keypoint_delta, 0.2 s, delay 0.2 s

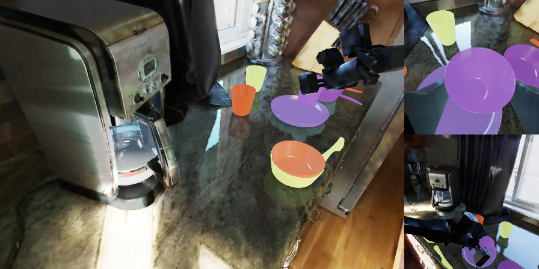R 361 337 711, -24 63 74, 95 0 31, 68. Camera 427, 1 60 80, 100 -2 0

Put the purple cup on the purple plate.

R501526499538500512460500487
